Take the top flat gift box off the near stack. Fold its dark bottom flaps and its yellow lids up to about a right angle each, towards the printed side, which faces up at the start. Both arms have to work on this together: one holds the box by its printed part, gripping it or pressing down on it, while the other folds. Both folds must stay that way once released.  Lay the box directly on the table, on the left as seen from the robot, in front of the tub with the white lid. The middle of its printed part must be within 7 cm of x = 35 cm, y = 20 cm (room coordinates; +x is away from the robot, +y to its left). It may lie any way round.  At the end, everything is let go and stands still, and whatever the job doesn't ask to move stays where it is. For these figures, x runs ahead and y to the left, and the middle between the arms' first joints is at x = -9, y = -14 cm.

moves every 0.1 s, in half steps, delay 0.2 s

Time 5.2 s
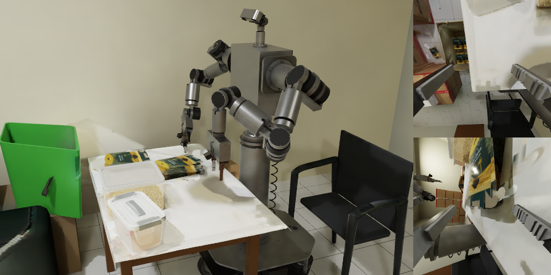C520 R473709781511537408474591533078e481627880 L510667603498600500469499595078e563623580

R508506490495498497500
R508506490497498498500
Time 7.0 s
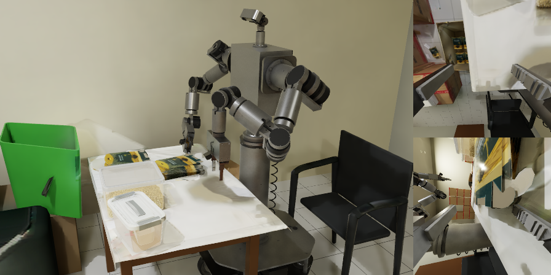C520 R478710772518520404483597517078e481638868 L510667603498600500469499595078e563623580

R502498497
hold
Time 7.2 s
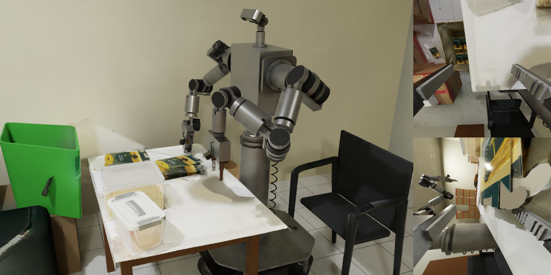C520 R478709771519516403485598514078e481639867 L510667603498600500469499595078e563623580

hold
hold
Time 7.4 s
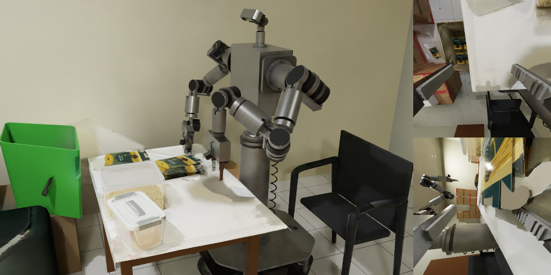C520 R478709771519517403485598514078e481639866 L510667603498600500469499595078e563623580

R500498500
R499498502498500499481
R498498503498500499481
R499498502498500499480
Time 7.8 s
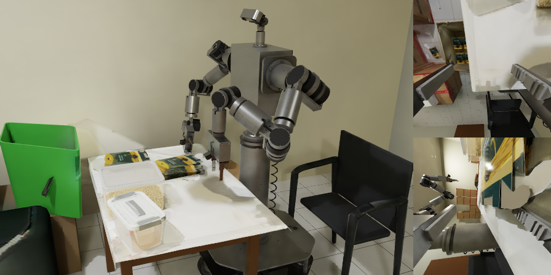C520 R478709771519516403485598513065e481639866 L510667603498600500469499595078e563623580

R499496502497500498483
R498496503497500498480
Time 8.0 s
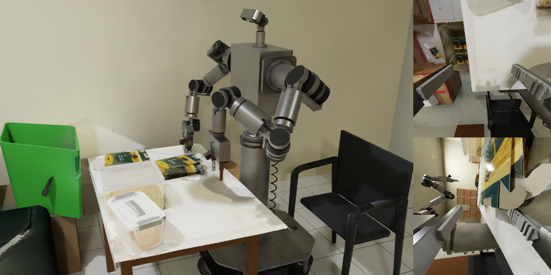C520 R478709771519515403485598513050e481639866 L510667603498600500469499595078e563623580

R498496503498500499483
R499496502498500499479
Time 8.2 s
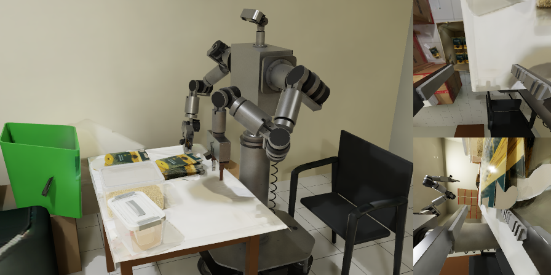C520 R478708772519514403486598512035e481640866 L510667603498600500469499595078e563623580

R499498502498500499483
R499498502498500499481
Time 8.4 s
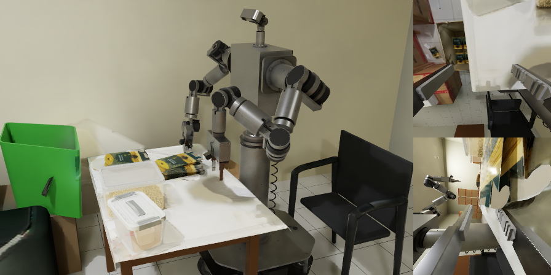C520 R478708772519514403486598511018e481640866 L510667603498600500469499595078e563623580

R498496503497500498484
hold
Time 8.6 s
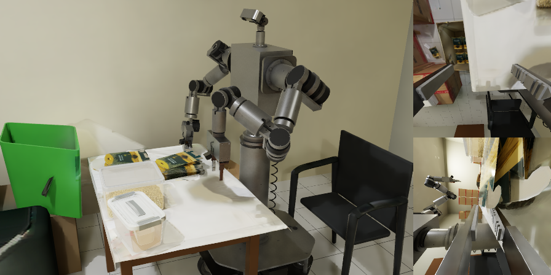C520 R477708772519513403486598511002e482640865 L510667603498600500469499595078e563623580

hold
hold
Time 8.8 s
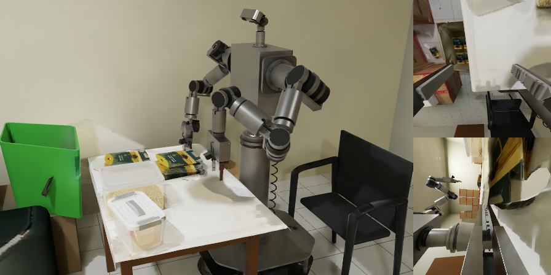C520 R477707772519512403487599510001e482640865 L510667603498600500469499595078e563623580

hold
R497500505
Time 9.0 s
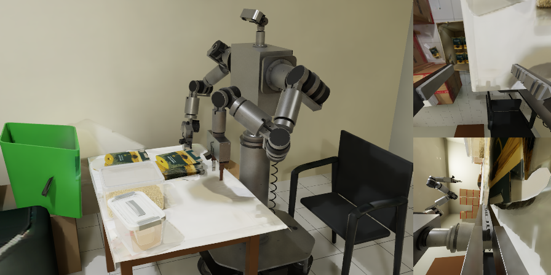C520 R477707772519512403487599510001e482640865 L510667603498600500469499595078e563623580

R494500510
R493498512
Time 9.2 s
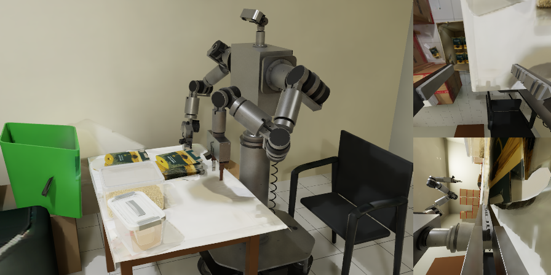C520 R477707773519512403487599510001e482640865 L510667603498600500469499595078e563623580

R494498510
R495500509
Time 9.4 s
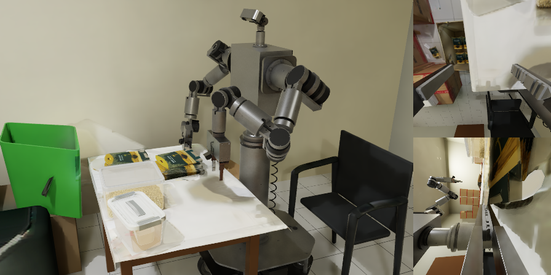C520 R476707774519512403487599509001e482640865 L510667603498600500469499595078e563623580

R495502509
R495500509
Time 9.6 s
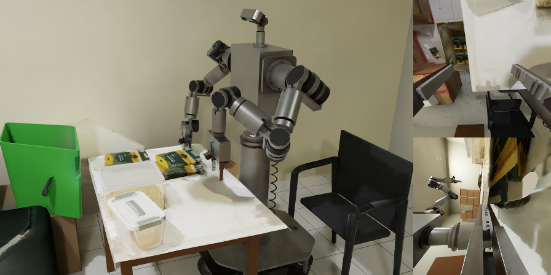C520 R476707775519512403487599509001e482640865 L510667603498600500469499595078e563623580

R496500507
R496500507
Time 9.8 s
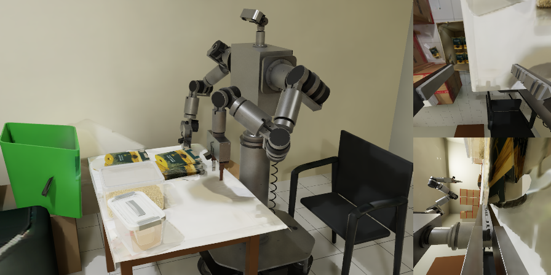C520 R475708776519512403487599509001e482640865 L510667603498600500469499595078e563623580

R497500505
R498500503
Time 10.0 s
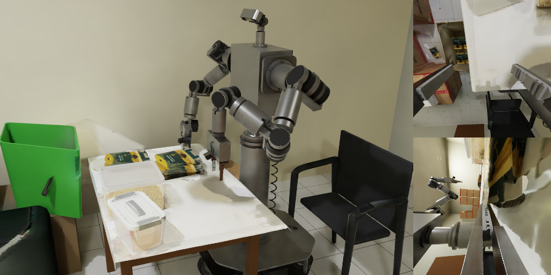C520 R475708777519512403487599509001e482640865 L510667603498600500469499595078e563623580

R497500505
R497502505
